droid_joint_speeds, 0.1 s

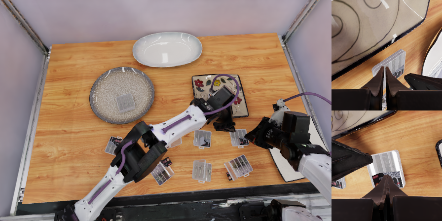R joints -5 71 29 -11 -17 20, 274 -273 45, 59 23 -77, -20 -89 -41, 0. L joints -52 147 120 -26 18 -58, 311 -227 22, 11 -65 -75, -3 -76 65, 0. Camera 50 43 795, 40 -1 -91, -2 -100 0

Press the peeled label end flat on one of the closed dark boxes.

[0.07, -0.02, -0.13, 0.11, 0.04, 0.06, 1.00, 0.00, 0.00, 0.00, 0.01, 0.00, 0.00, 1.00]
